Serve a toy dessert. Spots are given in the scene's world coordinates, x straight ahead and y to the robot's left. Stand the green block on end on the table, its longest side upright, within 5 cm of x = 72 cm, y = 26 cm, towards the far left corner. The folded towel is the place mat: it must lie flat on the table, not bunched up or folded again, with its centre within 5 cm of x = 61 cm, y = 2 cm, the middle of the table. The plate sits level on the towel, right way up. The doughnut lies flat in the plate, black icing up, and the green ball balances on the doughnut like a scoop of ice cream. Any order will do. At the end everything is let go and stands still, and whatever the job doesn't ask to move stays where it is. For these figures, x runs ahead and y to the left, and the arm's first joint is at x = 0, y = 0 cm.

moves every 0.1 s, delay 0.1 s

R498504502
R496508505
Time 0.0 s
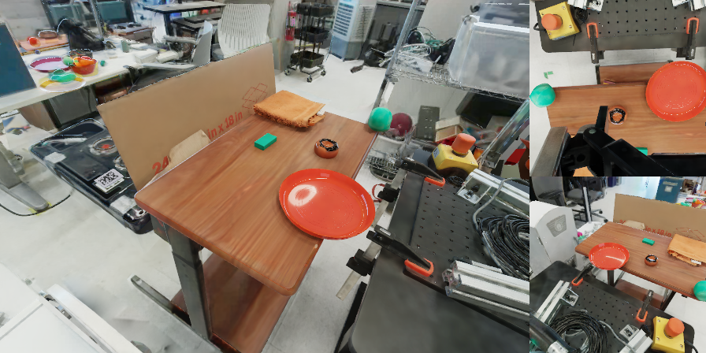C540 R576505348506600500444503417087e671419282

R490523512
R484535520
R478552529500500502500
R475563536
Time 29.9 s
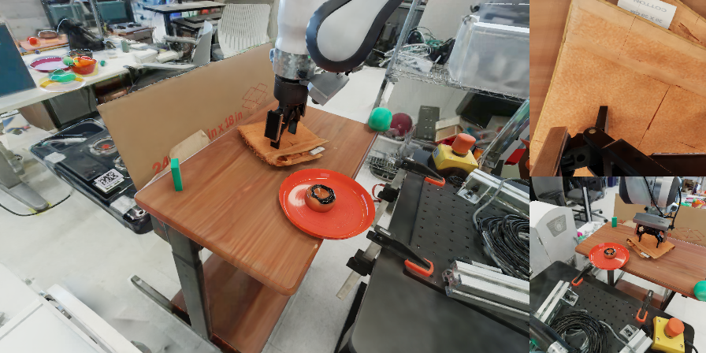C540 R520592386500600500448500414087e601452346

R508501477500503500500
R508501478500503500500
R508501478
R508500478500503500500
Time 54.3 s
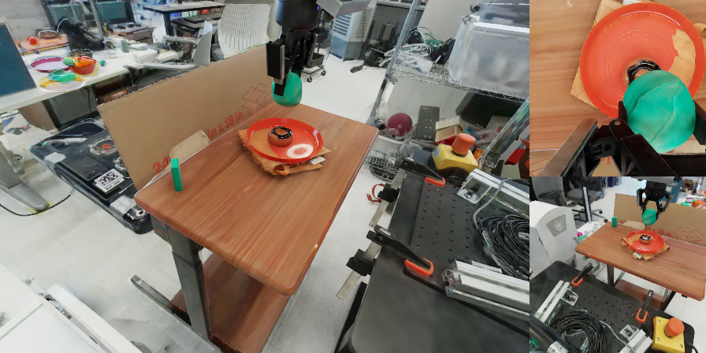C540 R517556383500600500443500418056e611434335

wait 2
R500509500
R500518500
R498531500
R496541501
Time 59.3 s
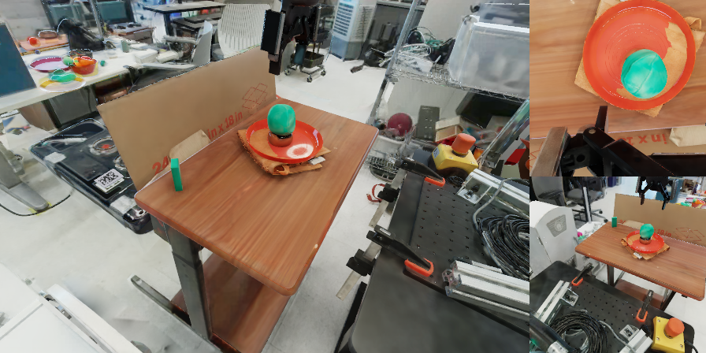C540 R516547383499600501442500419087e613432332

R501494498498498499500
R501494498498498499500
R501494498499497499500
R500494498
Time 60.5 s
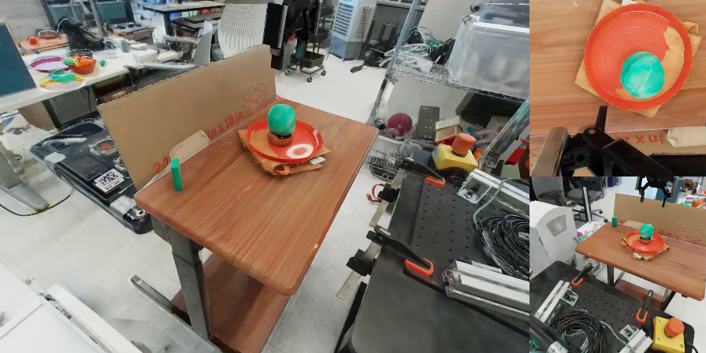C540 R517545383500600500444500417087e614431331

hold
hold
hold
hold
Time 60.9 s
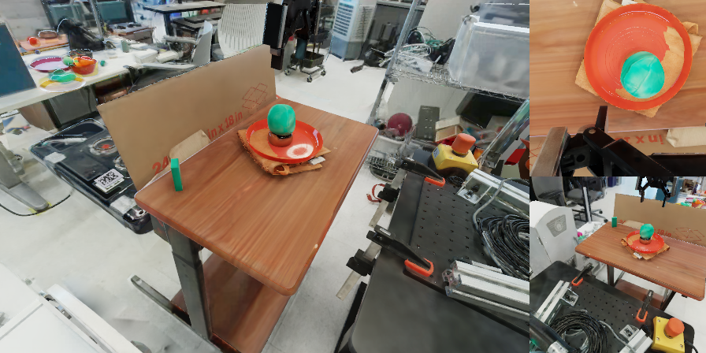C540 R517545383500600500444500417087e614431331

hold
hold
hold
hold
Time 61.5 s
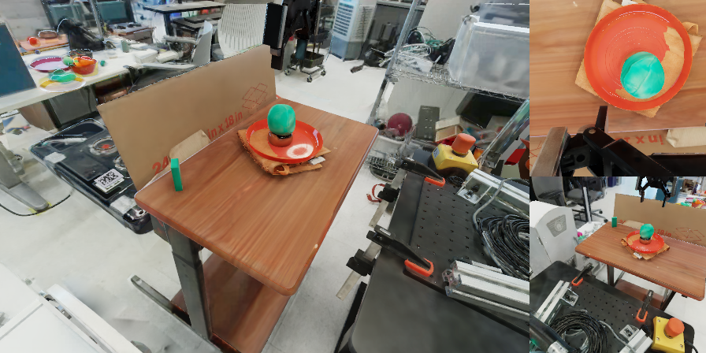C540 R517545383500600500444500417087e614431331

done
